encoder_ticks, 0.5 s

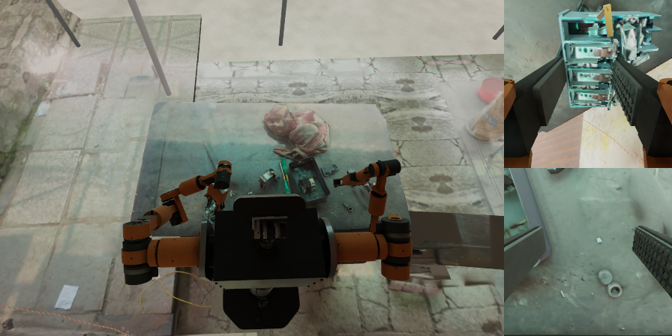R joints 121 -66 -83 -117 30 134 8, 365 -399 96, 24 2 -97, 0 -100 -2, 72. L joints -118 -90 160 -118 -46 139 -50, 276 222 82, -17 26 -95, -72 -69 -6, 38. Camera -156 39 1322, 46 0 -89, -3 -100 -1
3419,1292,1103,712,2391,3574,2140,72,702,1029,3869,704,1527,3627,1476,38

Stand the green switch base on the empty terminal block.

3419,1292,1103,712,2391,3574,2140,72,716,1025,3862,706,1554,3636,1495,57
